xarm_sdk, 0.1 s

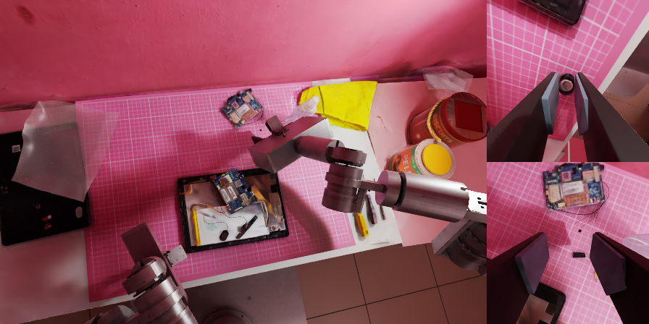R 525 -138 47, 43 18 -89, 38 -93 0, 44. L 285 137 32, -1 1 -100, -94 -34 0, 16. Camera 317 78 743, 21 -21 -95, -18 -97 17
right.set_servo_cartesian([524.7, -137.9, 47.2, -179.8, -27.7, 22.2])
right.set_gripper_position(455)
left.set_servo_cartesian([285.0, 137.2, 32.2, 179.8, 0.7, -69.9])
left.set_gripper_position(163)

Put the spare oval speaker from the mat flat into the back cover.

right.set_servo_cartesian([524.8, -138.1, 47.1, -179.8, -27.7, 22.2])
left.set_servo_cartesian([285.5, 140.1, 41.1, 179.7, 0.4, -69.8])
left.set_gripper_position(122)
